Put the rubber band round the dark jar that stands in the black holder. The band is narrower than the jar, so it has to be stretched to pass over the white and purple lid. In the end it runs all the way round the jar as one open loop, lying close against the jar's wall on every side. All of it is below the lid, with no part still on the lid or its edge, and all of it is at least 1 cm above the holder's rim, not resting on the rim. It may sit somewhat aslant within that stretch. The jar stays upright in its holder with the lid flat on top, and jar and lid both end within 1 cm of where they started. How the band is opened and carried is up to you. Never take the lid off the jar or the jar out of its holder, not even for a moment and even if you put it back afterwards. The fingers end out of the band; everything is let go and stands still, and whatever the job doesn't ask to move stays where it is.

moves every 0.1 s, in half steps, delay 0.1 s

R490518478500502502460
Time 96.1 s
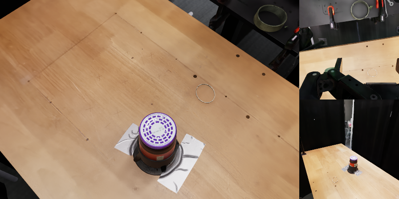C563 R559565379505600507560502420088e640487458

R481538458498504502460
R473554436497508504460
R479548446500508502460
R480552440500510500460
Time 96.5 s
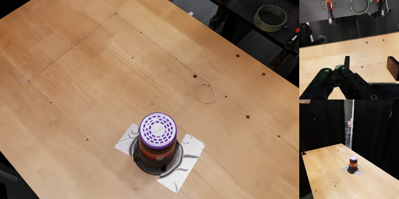C563 R556569374503600506559503420059e637485455

R479552433498510502463
R475558424495512503473
R482544440496510501483
R481546438496510501493
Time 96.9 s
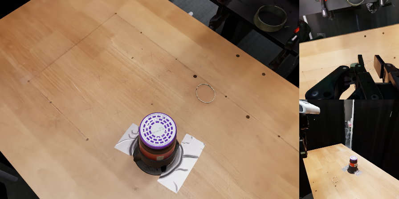C563 R552577367501600506557504418021e631480448

R477548433496512501500
R473554424495512503500
R479542437498510502500
R477546437498512500500
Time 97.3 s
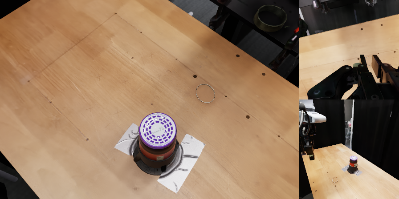C563 R549585359500600504554504416017e624477441

R473550432496514501500
R468558427495514503500
R474546441496512501500
R474550441498512502500
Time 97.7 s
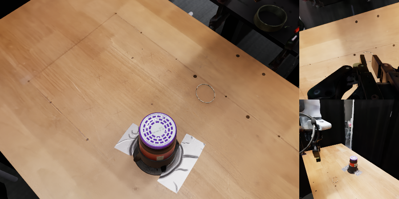C563 R547593351498600503550503414017e616475433

R470554438497512504500
R466562431497514506500
R471550446499510506500
R469556448499512506500
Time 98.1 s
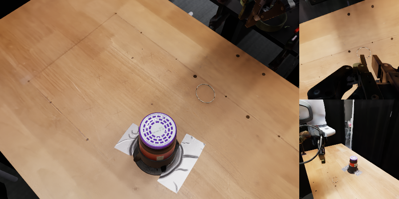C563 R544601344498600501546502411017e608474424

R467560445497514506500
R464568439497514508500
R472554450497512506500
R474560451497512506500
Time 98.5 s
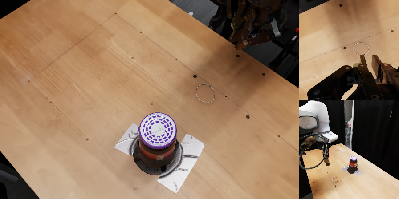C563 R541610337495600500541502409017e600476416

R472566450497514508500
R472572450497516508500
R477562457497514506500
R482558464495514505500
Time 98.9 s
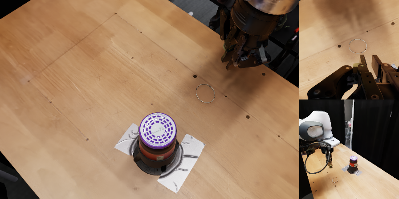C563 R539619332492600499536502407017e591479409

R481550470495512505500
R482544476495512507500
R483538481497510506500
R485532483497510506500
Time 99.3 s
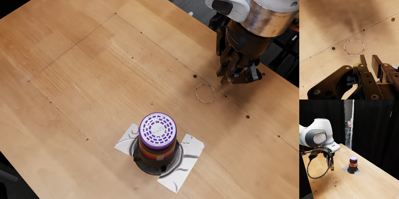C563 R537627329490599498531501405017e584482404

R489526482497508506500
R489522482497508506500
R489518484497506506500
R489518484497506506500
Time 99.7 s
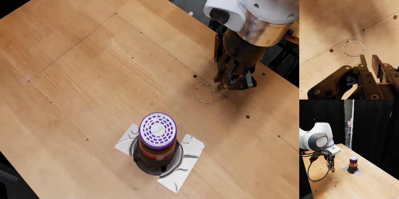C563 R537632329489599497528501404017e581484401

R488518486497506504500
R490512486497506504500
R490508488
R490502488
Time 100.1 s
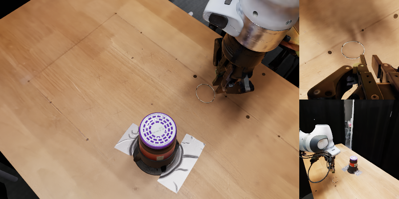C563 R537634328488599497526500403017e580485399

R492500490
R492498490
R492498490
R493500493
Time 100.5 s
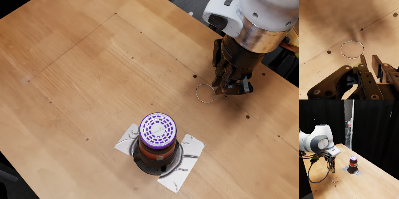C563 R536634327487599497525500403017e579485399

R495500495
hold
hold
hold
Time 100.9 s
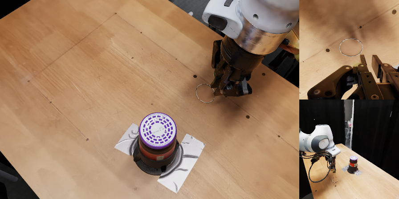C563 R535634327487599496525500403017e579486398

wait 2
R498522500
R496538499
R494550499
R496540499
